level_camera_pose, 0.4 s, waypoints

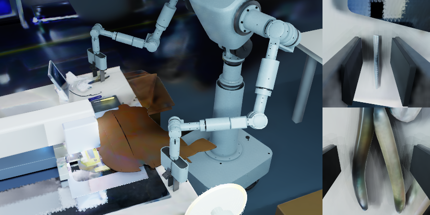R -397 1345 2178, -1 100 0, -68 -1 73, 72. L 55 1352 1258, 0 100 0, -58 0 81, 29. Base. Head -15 53. Camera 1367, 0 59 81, 100 0 0
R401836794499600500432499573072 L514838565500600500442500581029 B500500500 E500500

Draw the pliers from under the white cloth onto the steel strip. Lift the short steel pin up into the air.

R401837795499600500432499573030 L514839564500600499442500581000
